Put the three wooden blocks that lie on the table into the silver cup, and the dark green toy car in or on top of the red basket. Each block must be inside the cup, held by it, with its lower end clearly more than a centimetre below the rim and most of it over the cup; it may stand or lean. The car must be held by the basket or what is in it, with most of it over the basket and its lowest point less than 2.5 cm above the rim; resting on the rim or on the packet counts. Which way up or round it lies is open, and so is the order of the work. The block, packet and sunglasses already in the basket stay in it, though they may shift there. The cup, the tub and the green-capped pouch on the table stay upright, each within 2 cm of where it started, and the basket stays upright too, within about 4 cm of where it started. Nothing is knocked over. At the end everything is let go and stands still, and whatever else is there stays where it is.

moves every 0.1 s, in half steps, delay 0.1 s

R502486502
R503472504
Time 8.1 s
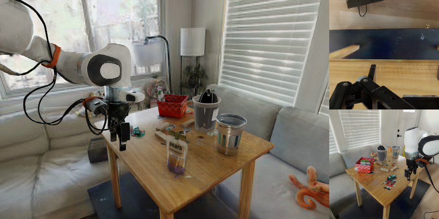C521 R455595397492598484442509581088e398488312

R508436509502496498500
R510404510504494497500
R515362518505490495500
R520332521507488495500
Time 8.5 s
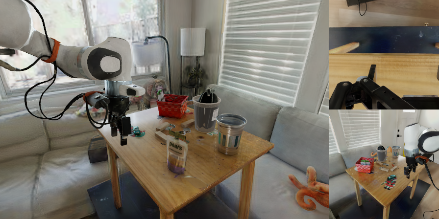C521 R456586399493599485441508581088e397488311

R529318527509484492500
R536314532508482490500
R546322541508478488500
R554330549508476486500
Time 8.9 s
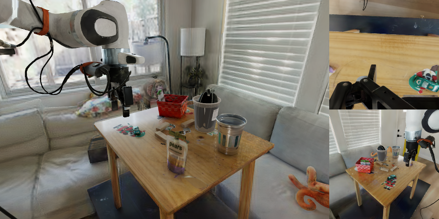C521 R460560405500600492436506576088e395488310

R564344562509472484500
R572356574511468482500
R581376587510464478500
R586390596510462476500
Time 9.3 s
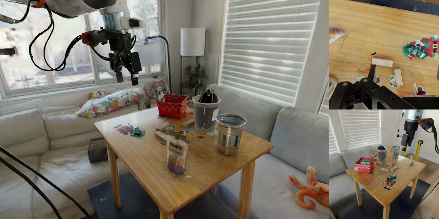C521 R469537414511599501426507567088e398489313

R582416595508464474500
R580434595508466476500
R567456579508472478500
R554468563507478482500
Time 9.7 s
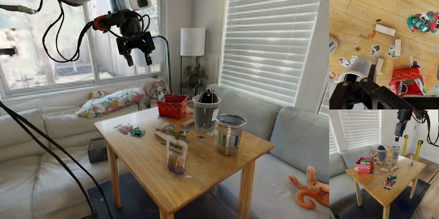C521 R479526426521597509417513555088e404490319

R536478542504486487500
R521482527501490492500
R513486516501494494500
R510488512501496496500
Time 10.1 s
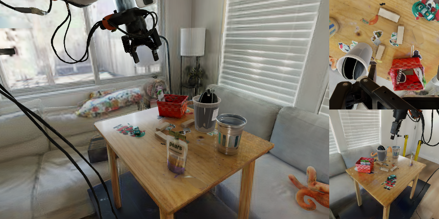C521 R482525430524597511415515551088e406490322

R510488508501496496500
R510490508501496496500
R510492508
R505496507
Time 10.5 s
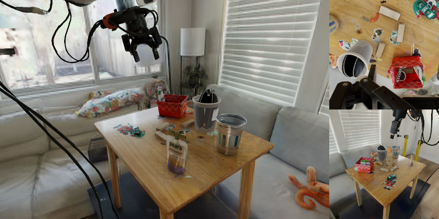C521 R483524430525596512415516550088e407490322

R503498506
hold
hold
hold
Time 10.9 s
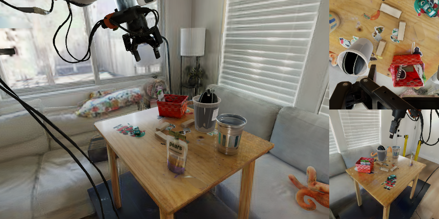C521 R484524431525596512415516550088e407491323

hold
hold
R500510498496496499460
R502518498491492497460
R501542496481482493460
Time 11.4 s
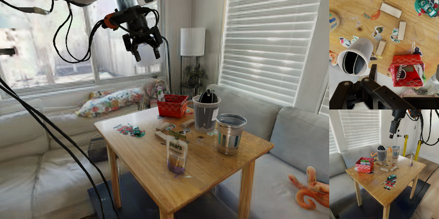C521 R484524431526596511414518548075e408491324

R501562496470474493470
R501590492458462491480
R500608490448454491490
R499620484438448495500
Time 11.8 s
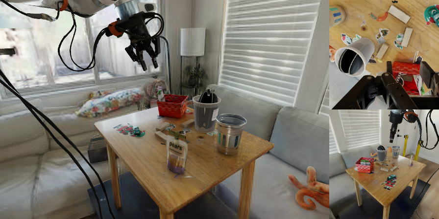C521 R485534432531595500409530529045e409492327

R501624482434446496500
R501624482433446500500
R502622479431446502500
R502620479430448506500
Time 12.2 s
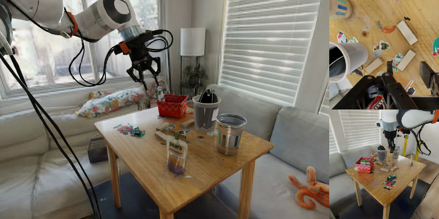C521 R486553432537591479407535490045e414496335

R502618479428450509500
R503616481429452513500
R503610483429454515500
R504594487438462515500
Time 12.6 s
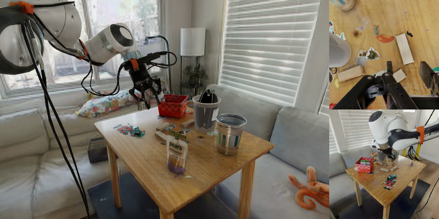C521 R487573430542581459414522454045e418502345

R504578489444468514500
R504552491457478512500
R503532491467486510500
R501510492479494506500
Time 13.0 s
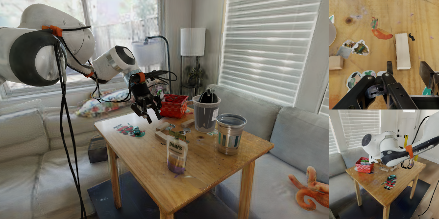C521 R488585430545573448422504438045e421508354

R500494490489498504500
R498486490492502501500
R496484487494504501500
R496486487494504501500
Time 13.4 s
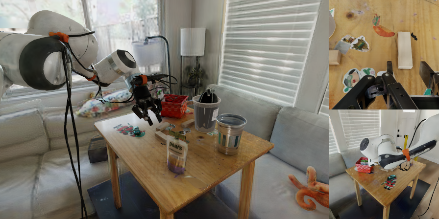C521 R488586430545571447423501436045e422510356

R496488487496504501500
R496492491
R497496494
R497498496
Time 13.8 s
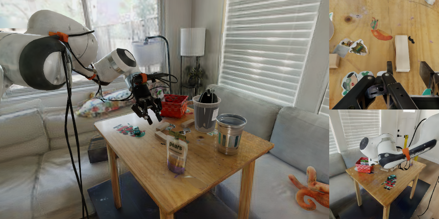C521 R488585429545570445422500437045e422510356

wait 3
R501510494
R504520489
R511534482
R516548475
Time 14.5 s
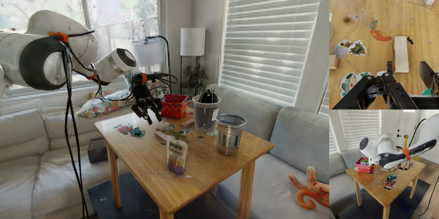C521 R488585428544570444422499438045e422511356

R520554474
R520554478
R517548483
R514540485506502497500
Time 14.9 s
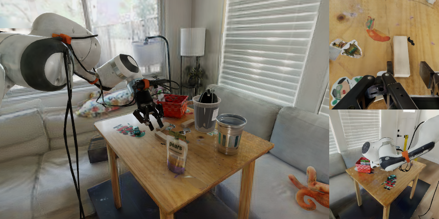C521 R490592425543569442422497438045e423511356

R512532490506502497500
R511528492508500497500
R509524496508500497500
R509522496508500497500
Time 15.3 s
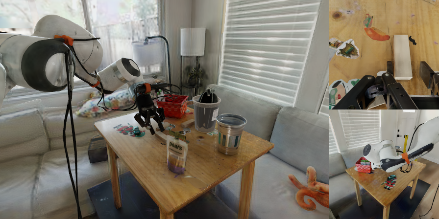C521 R491594423543569442422496438045e424511356

R508516497508500497490
R508512499508500497490
R508510499508500497460
R508510499508500497464
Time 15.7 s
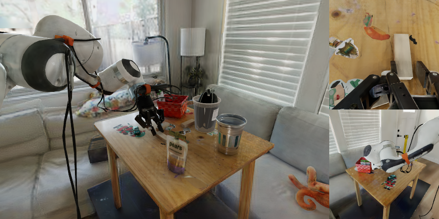C521 R491595423543569442422496438033e424511356

R508508499508500497467
R508508499508500497475
R508496499508500497475
R506482497506500497475
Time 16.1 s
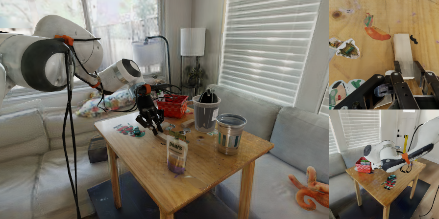C521 R491595424543570443421498438025e424511355

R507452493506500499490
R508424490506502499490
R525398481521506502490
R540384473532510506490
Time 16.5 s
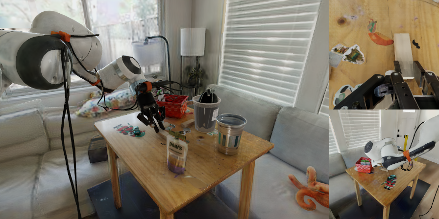C521 R494588423544572446421503439020e424508351

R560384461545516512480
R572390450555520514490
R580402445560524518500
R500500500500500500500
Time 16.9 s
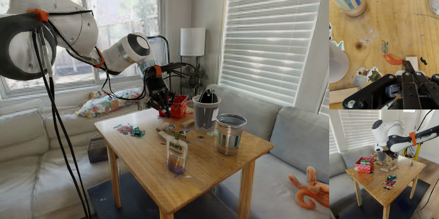C521 R506572418535586463414514451000e423502343

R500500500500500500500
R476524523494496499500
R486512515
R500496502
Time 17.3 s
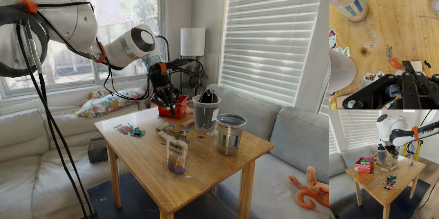C521 R506572418535586463414514451000e423500340

R502494502
R502494502
R500494502
R500494502
R500496502
hold
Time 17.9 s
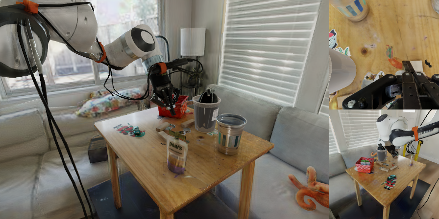C521 R506572419535586463414515451000e423500340

hold
hold
hold
R491508504494500501540
R483514507490498502540
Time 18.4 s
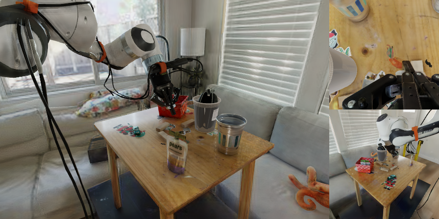C521 R506572418535586463414515451002e423501340

R465532521480498504540
R449546534474496503534
R441558543470496503524
R438564550468496504515
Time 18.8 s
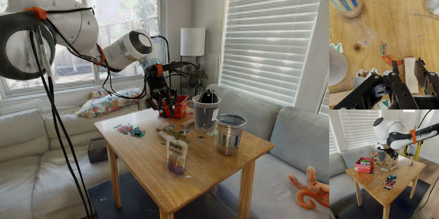C521 R500577421535582455415508448040e424504345

R453552541474498505506
R468540534480500504500
R485520521488502502500
R496506511494502501500
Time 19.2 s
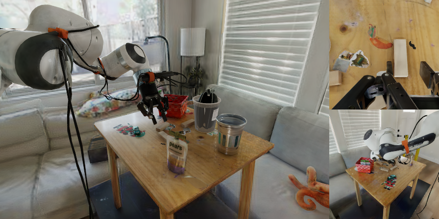C521 R493584426535577446416500446046e425510353

R501496504
R500494502
R498494500
hold
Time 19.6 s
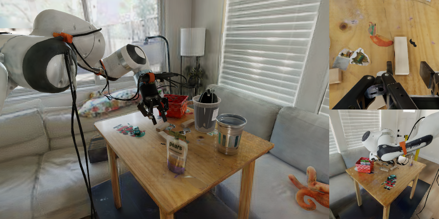C521 R493584427534577446415500447046e425512355

hold
hold
hold
hold
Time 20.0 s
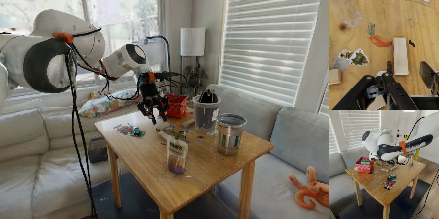C521 R493584427534576445415500447046e425512355

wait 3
R505514495
R508528490
R511546484
R516558479
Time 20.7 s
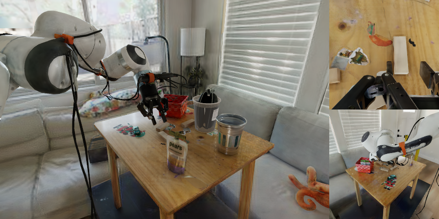C521 R493586426534576444415498447046e426512356

R518560478
R519554480
R513544483
R510534486506498497500
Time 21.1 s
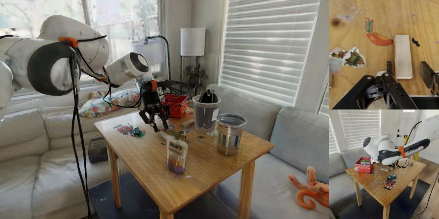C521 R495593424533575443415497447046e427513356

R508524490506498497500
R507518493506498497500
R505512495506498497490
R505508495508500497490
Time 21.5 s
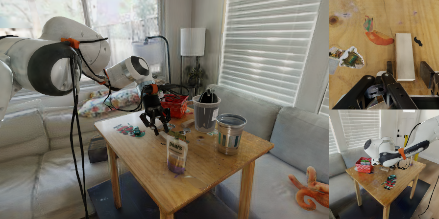C521 R495595423533575443416497446044e428513356

R505506495508500497460
R505506495508500497464
R503502491506500497466
R501500492504500499475
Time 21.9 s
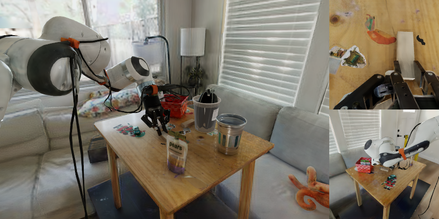C521 R496596423534576445416499446025e427513355

R499488492502500500475
R497476494500500500475
R499448496502500502490
R502424498504502501490
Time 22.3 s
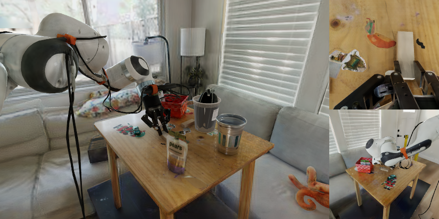C521 R496594423535576446416501446025e427510353

R518404489515506505490
R533392478526510508490
R553392468541514513490
R569398463551518515490
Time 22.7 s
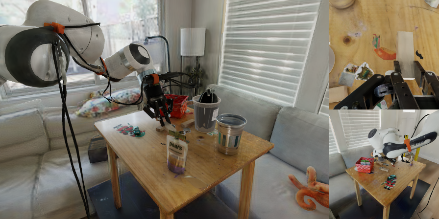C521 R501580420534582453413508451025e425505346

R578408458558520518490
R577416456560520518490
R576424460562522519490
R573428465562522519490
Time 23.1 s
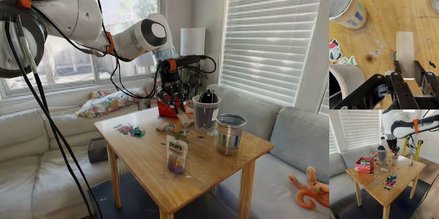C521 R515565413524595477407515467025e425499334

R574430468561522524490
R576432470561520524490
R583438475561520526490
R588440480562518527490
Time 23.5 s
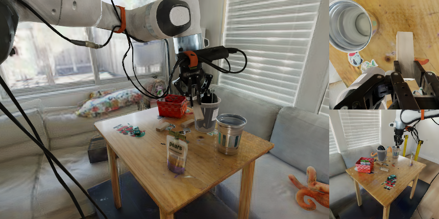C521 R528555404513599506402513487025e426496326

R583450489553514525490
R581460498549510524490
R563476513536504520490
R549488524527498515490
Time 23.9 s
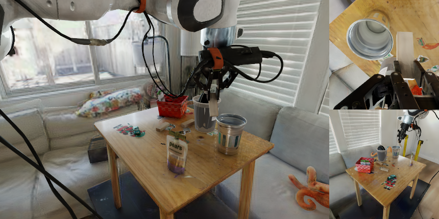C521 R540548397505595530400505502025e430497322

R526494530518494511490
R510496533512490508490
R502494532507488507490
R499492529505488505490
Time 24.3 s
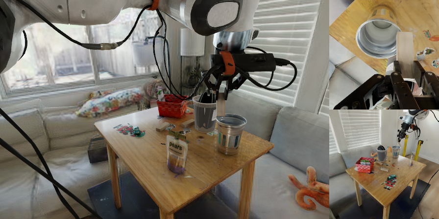C521 R543548397504594535400502505025e433499321

R499492529505488505490
R497494527505488505490
R500494524505490505490
R503488518502492502490
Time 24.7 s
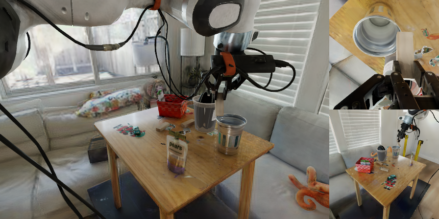C521 R542550399500593536400499502025e435500322

R506482511
R505480505
R502484502
R500492498
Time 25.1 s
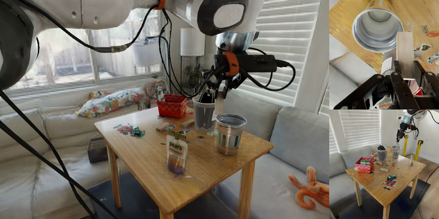C521 R543548401499593537400499499025e437501323

hold
R497504496
R497504496
R497504496
R497504496
R497504496
R497504496
R497502496
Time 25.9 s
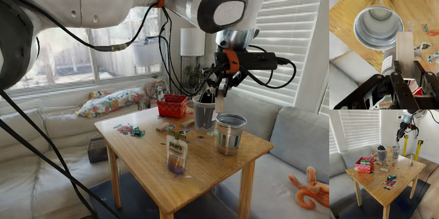C521 R543547401499593537400499499025e437501323

hold
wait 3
R511498496
R526498495
R548506493
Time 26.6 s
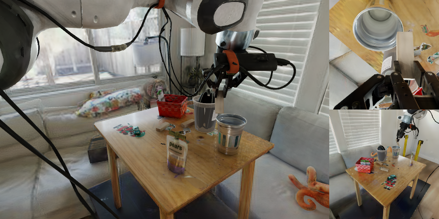C521 R543548401499593537400499499025e438502323

R570512495
R571536497
R563558501
R547582502
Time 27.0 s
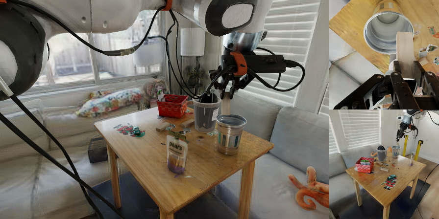C521 R550551399499593537400499501025e442504324

R535594504
R527592505
R519588505
R513574504
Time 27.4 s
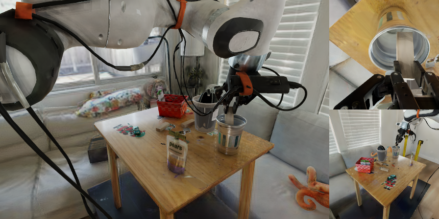C521 R553565400498593536400498500025e445507325

R511560504
R509546504503500495490
R509536506505500495490
R507528507505500495490
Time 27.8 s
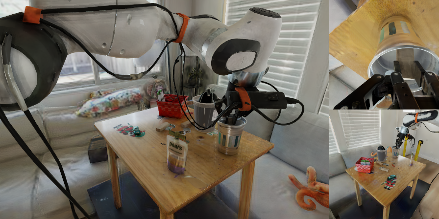C521 R553573399498594535400498501025e445507325

R505522507506498497490
R505512507
R506504509506498497490
R508498509506500497514
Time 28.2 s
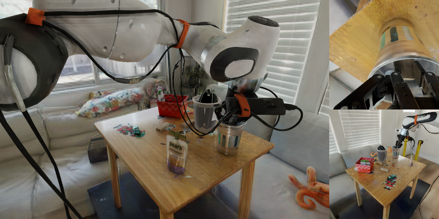C521 R553576399498594535400498500025e445507325

R508498511506500497510
R508498509506500497510
R508496509506500497500
R506484509
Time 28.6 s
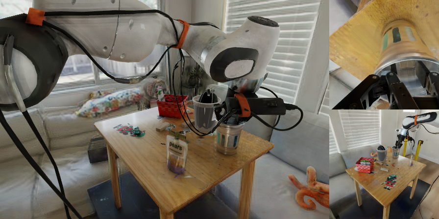C521 R554576399499594535400499500035e445507325

R503474506
R502442502
R502414502
R492402503500492498510
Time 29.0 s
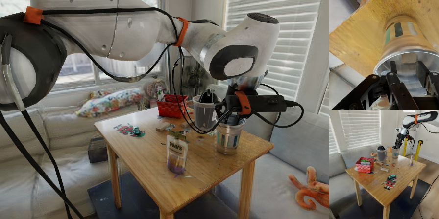C521 R554571400501593537400501500035e444506325

R482402503497488496510
R465432508496474489508
R451462513492460479500
R428500519486440468500
